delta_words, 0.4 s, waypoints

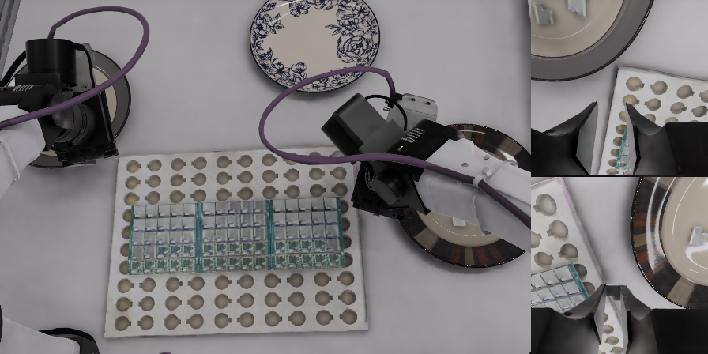R 99 790 267, 7 93 35, 96 4 -29, 16. L -307 774 349, -6 93 37, 98 -1 20, 28. Camera 854, -7 93 36, 100 8 0

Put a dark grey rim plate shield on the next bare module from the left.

R left 77 down 2 near 40 tipnear 1 ccw 17 tipright 3 close 5 L left 50 down 29 away 83 tipnear 3 cw 4 tipright 1 open 1
